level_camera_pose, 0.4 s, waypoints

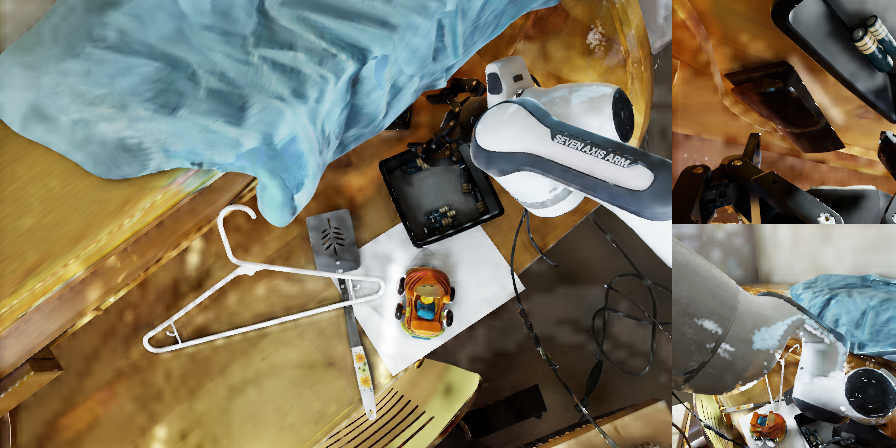R 144 876 386, -62 73 30, -38 5 -92, 81. Camera 968, 0 97 23, 100 0 0
R536719346438573530462505408081

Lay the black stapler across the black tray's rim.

R527732358439573530462506408081
